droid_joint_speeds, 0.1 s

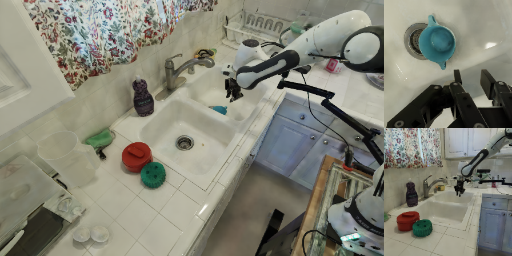R joints -48 46 22 -94 -24 146 -76, 640 -341 33, 15 -7 -99, -86 48 -16, 32. Camera 344 476 766, 36 -54 -76, -83 -56 0

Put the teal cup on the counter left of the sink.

[0.22, 0.62, -0.22, 0.54, 0.04, 0.00, 0.03, 0.64]
